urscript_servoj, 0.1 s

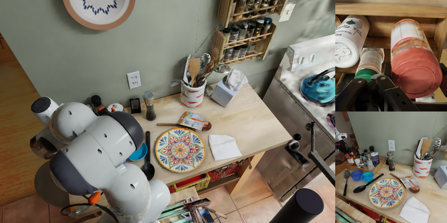R joints 21 -4 7 -142 -10 150 31, 457 230 160, 20 0 -98, -6 100 -1, 56. Camera -236 -39 1126, 59 -18 -79, -29 -96 0
servoj([0.3604, -0.0751, 0.1260, -2.4862, -0.1770, 2.6133, 0.5421])
rq_move(94)

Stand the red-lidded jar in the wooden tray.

servoj([0.3548, 0.0145, 0.1200, -2.5025, -0.2271, 2.7315, 0.5850])
rq_move(133)
